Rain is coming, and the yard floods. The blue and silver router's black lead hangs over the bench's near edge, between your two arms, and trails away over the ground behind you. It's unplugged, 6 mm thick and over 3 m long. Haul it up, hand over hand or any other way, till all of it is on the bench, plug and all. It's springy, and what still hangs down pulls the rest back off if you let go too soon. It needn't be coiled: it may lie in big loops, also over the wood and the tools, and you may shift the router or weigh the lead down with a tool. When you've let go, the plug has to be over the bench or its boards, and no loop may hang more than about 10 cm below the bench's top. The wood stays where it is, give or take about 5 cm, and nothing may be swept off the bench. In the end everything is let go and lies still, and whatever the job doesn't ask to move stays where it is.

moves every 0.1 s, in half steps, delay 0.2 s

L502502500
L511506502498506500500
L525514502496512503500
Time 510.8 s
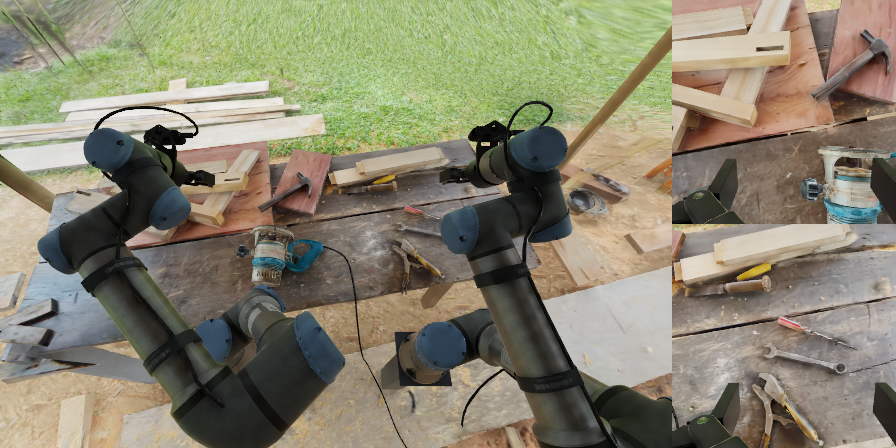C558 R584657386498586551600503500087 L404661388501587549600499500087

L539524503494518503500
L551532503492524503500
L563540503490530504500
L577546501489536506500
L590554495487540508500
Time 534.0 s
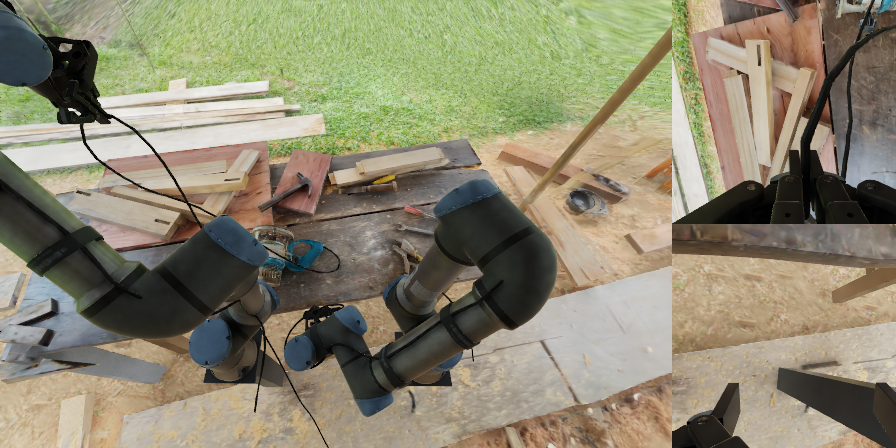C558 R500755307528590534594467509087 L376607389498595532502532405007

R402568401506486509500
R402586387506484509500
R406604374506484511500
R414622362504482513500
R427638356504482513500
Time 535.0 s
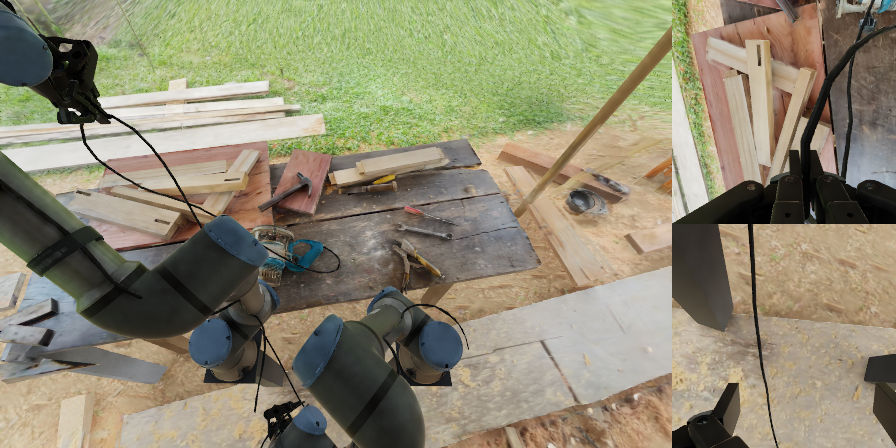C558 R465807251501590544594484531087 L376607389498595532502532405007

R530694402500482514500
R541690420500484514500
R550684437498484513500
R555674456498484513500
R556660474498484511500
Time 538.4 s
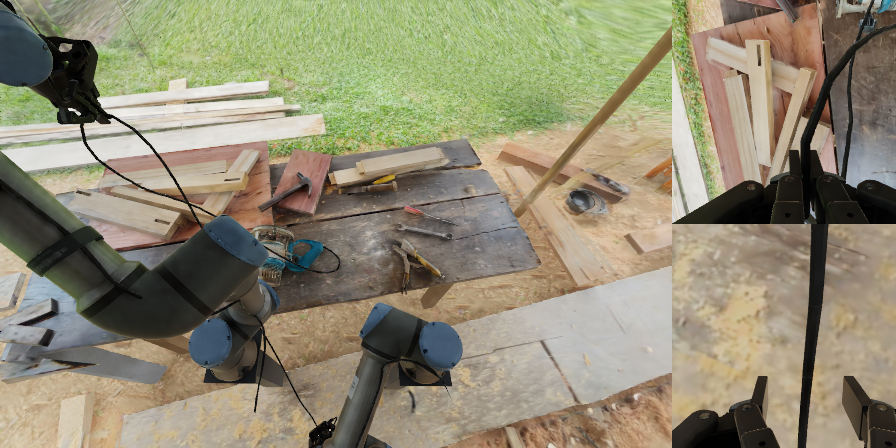C558 R477921240471588537583505556044 L376607389498595532502532405007

R500500500500500500471
R500500500500500500488
R500500500500500500493
R500500500500500500493
R500500500500500500493
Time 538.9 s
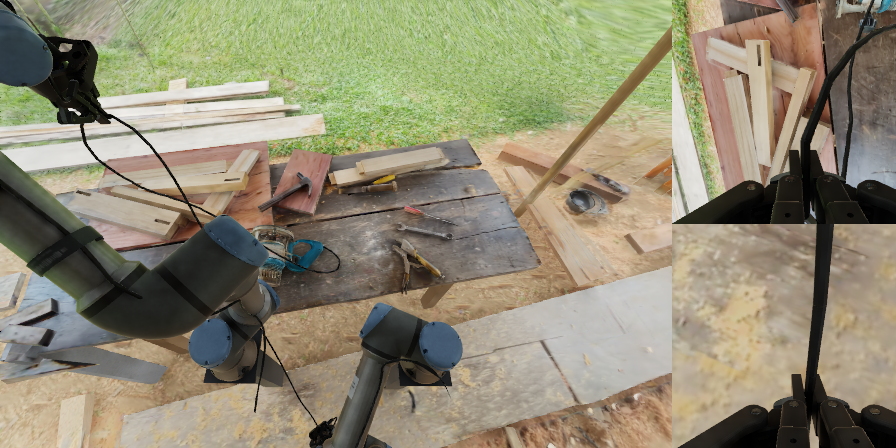C558 R477921240471588537583505556007 L376607389498595532502532405007

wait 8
R503478506500502500493
R506454511498504498493
R511410518498508498493
R513386518496510499493
R516370524496512499493
R514370524496512499493
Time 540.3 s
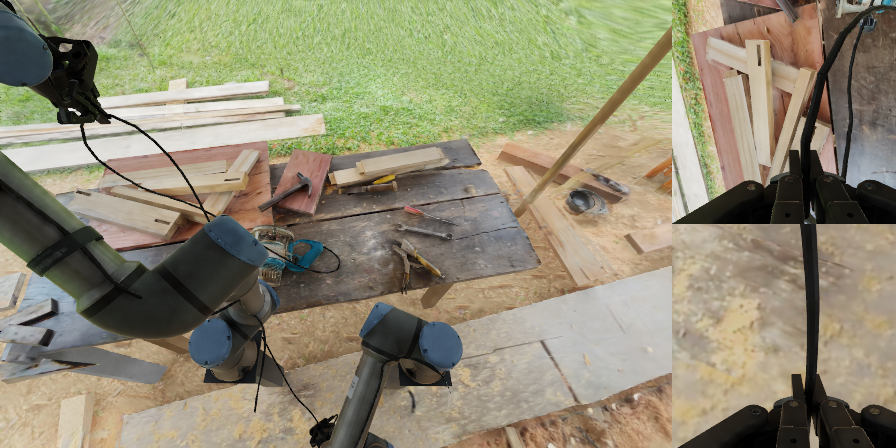C558 R479911243472589537585504553007 L376607389498595532502532405007

R514370524495512497493
R514370524496510499493
R514370524496510499493
R514370524496512499493
R514368524495512497493
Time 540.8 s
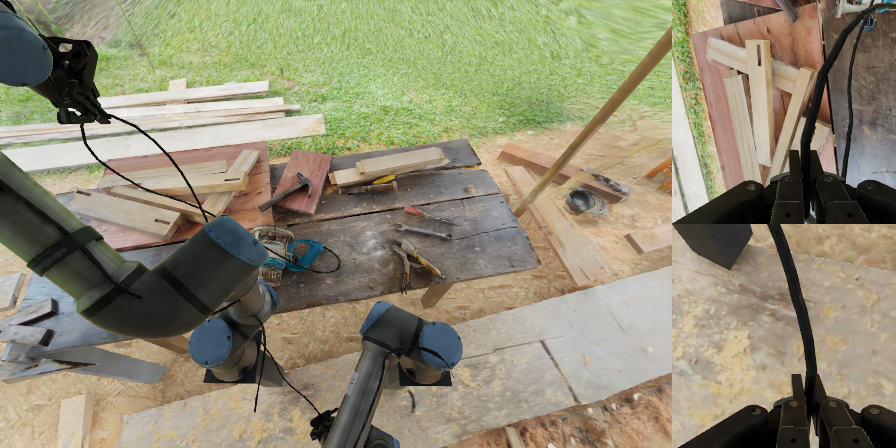C558 R483879251477590537589504545007 L376607389498595532502532405007

R514368524493512497493
R515370526496510499493
R515370526496512499493
R515370526496512499493
R515368526496512499493
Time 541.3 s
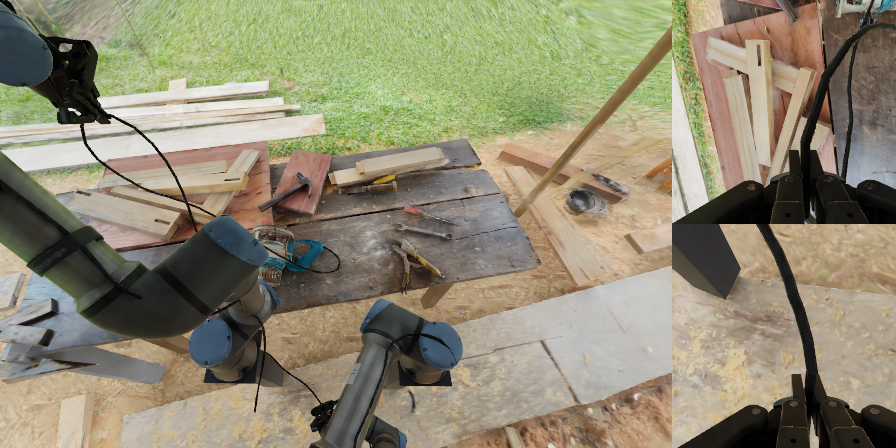C558 R486853257482591537593503538007 L376607389498595532502532405007

R514370524496510499493
R514370524496510499493
R514370524496510499493
R512370524496510499493
R512370524496510499493
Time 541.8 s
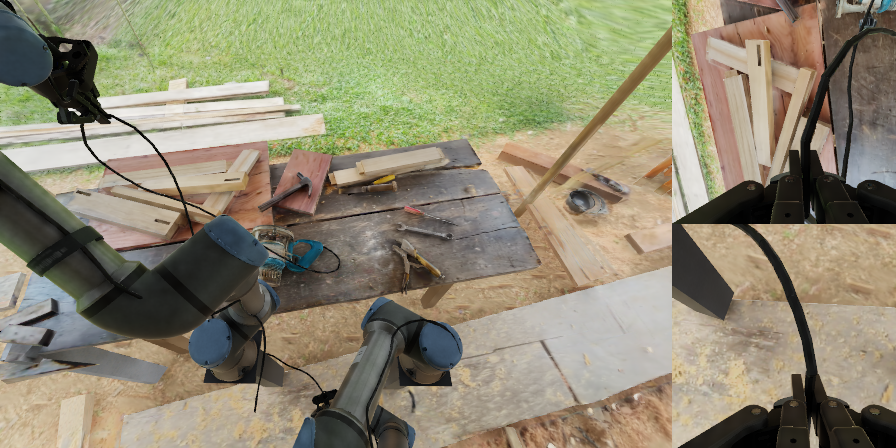C558 R490821264486593535596503529006 L376607389498595532502532405007

R512368524496510499493
R514368524496510499493
R512368524496510499493
R512368524496510499493
R512370524498508498493
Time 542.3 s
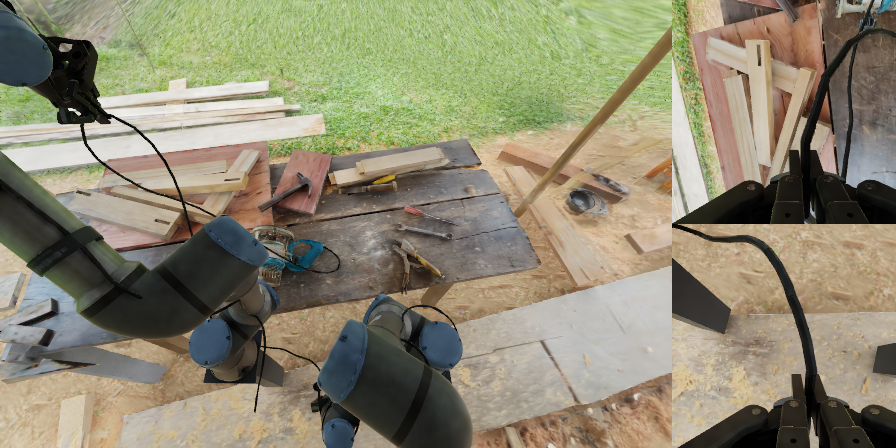C558 R493795269490593534597502522006 L376607389498595532502532405007

R512370524498508498493
R512370524496508499493
R513368526496510499493
R513370528496508499493
R512370533498506498493
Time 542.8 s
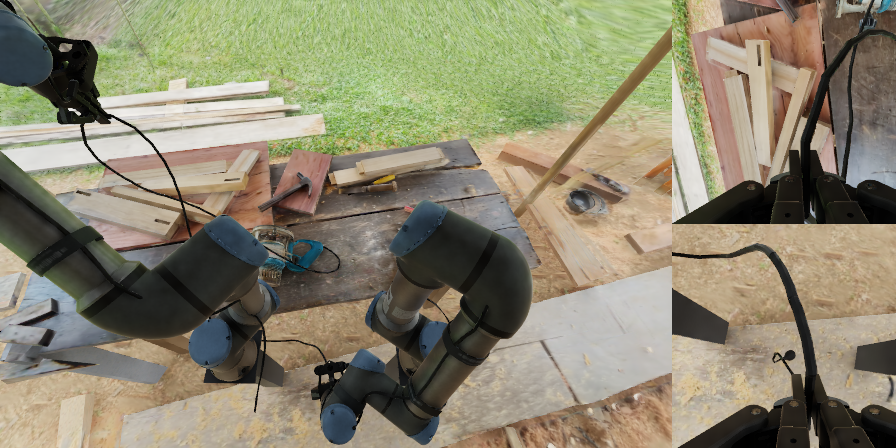C558 R497763277494594533599501515006 L376607389498595532502532405007

R511372539
R512376549502502498493
R511380555
R511384563504496499493
R510384569504492499493
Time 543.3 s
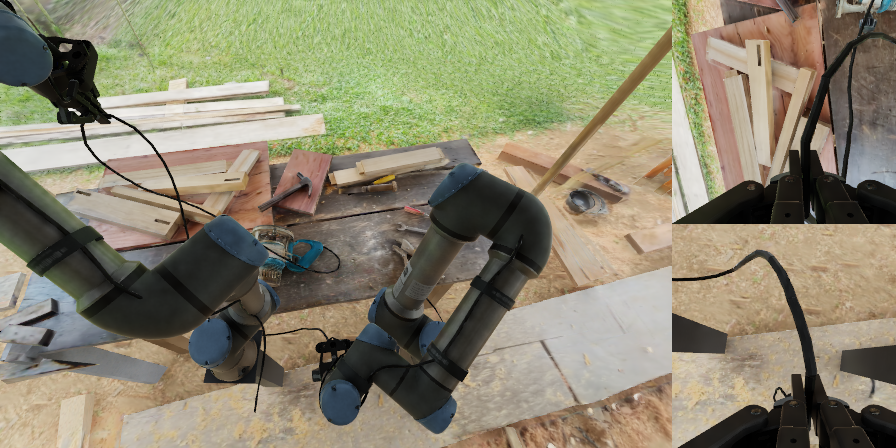C558 R499737285497594533599499512007 L376607389498595532502532405007

R511390577508490499493
R510392582508490499493
R510398585510488498493
R511398589510486498493
R511400591510486498493
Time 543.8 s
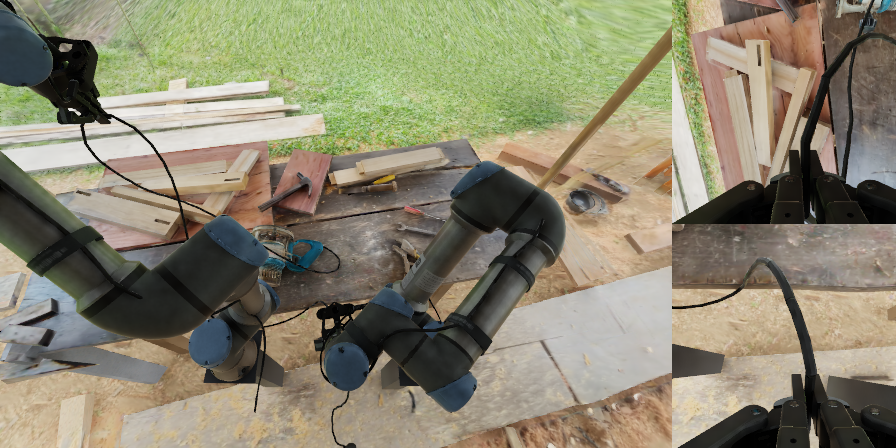C558 R502712302496592538598497518007 L376607389498595532502532405007

R509400592510484498493
R509400590510486498493
R511400589510484498493
R511400591510486498493
R511400591510484498493
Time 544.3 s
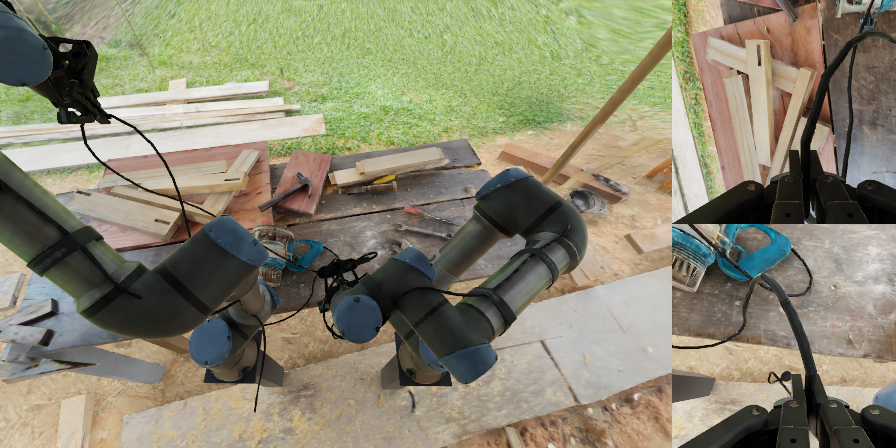C558 R504690322493589545595493529007 L376607389498595532502532405007

R512400593510484498493
R513402591510484498493
R513402591512484500493
R513402591512482500493
R516402593514480498493
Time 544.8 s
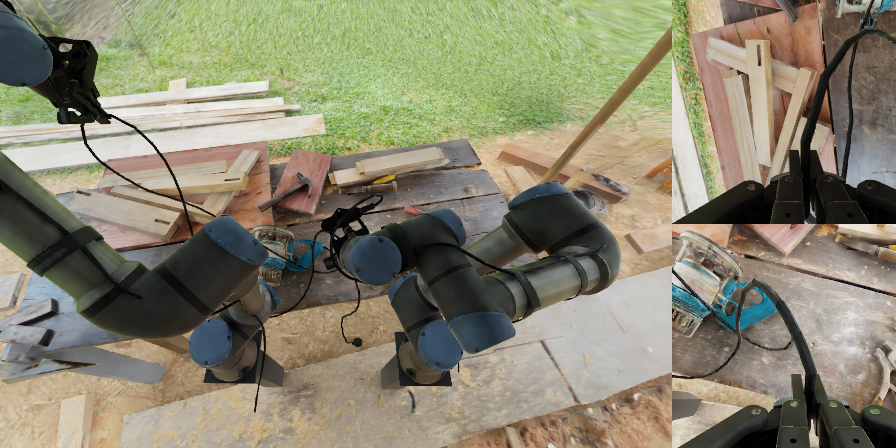C558 R507668343488585551591489540007 L376607389498595532502532405007

R516402593514480498493
R516404593514478498493
R518404592514478498493
R520404592514476498493
R519404590514478498493
